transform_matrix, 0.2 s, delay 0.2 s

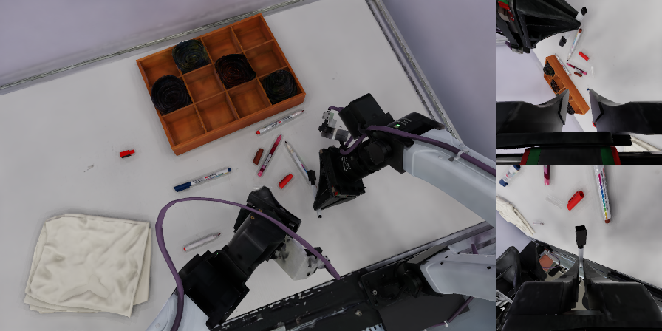R 208 -173 83, -1 53 -85, -25 -82 -51, 8. L 242 -59 123, 36 -61 -71, -52 50 -69, 42. Camera 152 4 755, 26 -9 -96, -34 -94 0
right matrix: 0.968 -0.251 -0.010 0.208 -0.207 -0.820 0.534 -0.173 -0.142 -0.515 -0.846 0.083; gripper: 0.008
left matrix: -0.775 -0.518 0.362 0.242 -0.617 0.499 -0.609 -0.059 0.135 -0.695 -0.706 0.123; gripper: 0.042

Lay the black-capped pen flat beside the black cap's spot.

right matrix: 0.797 -0.604 0.014 0.204 -0.553 -0.721 0.417 -0.208 -0.242 -0.340 -0.909 0.080; gripper: 0.000
left matrix: -0.609 -0.778 0.158 0.260 -0.768 0.527 -0.365 -0.056 0.200 -0.344 -0.917 0.082; gripper: 0.043
